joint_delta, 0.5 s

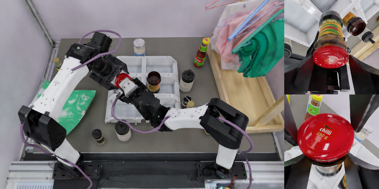R joints 60 103 52 48 25 -23, 327 89 191, 82 58 -5, 55 -74 39, 57. L joints -24 93 97 -70 5 -77, 317 112 244, 32 -24 -92, 72 -57 40, 66. Camera -166 7 969, 49 2 -87, 0 -100 -2

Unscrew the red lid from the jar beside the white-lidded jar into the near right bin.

R499502501509507501459 L506453453481516145459
